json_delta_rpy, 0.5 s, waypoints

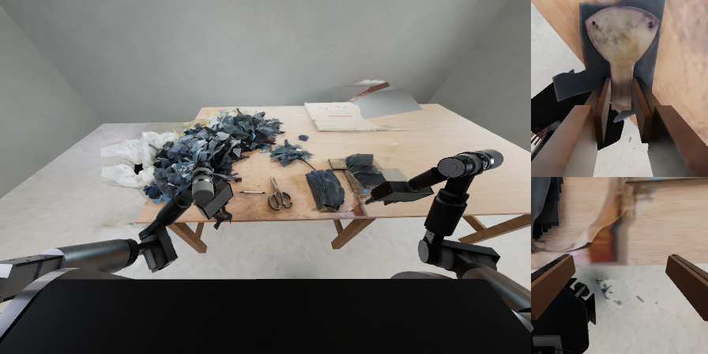R 479 -478 102, 24 1 -97, -2 -100 -2, 74. L 465 202 28, 0 0 -100, 82 -57 0, 17. Base. Camera 135 1 656, 66 0 -75, 0 -100 0

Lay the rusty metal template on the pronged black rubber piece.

{"right": {"position": {"x": 0.0, "y": -0.1, "z": 0.2}}, "left": {"position": {"x": 1.5, "y": 0.9, "z": -3.1}, "rotation": {"roll": 0.0, "pitch": 0.0, "yaw": 0.1}, "grip": 0.00}}
